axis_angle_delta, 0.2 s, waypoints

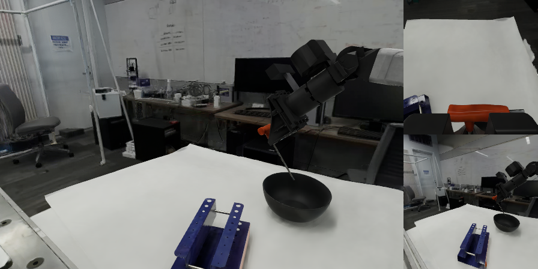R 562 -4 200, 75 14 -65, 11 -99 -8, 9. Camera 250 520 416, 71 -63 -32, -67 -74 -2

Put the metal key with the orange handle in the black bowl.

position: -1.5 -1.9 -2.1; rotation: -0.35 0.89 0.30 6.0; gripper: 0.0
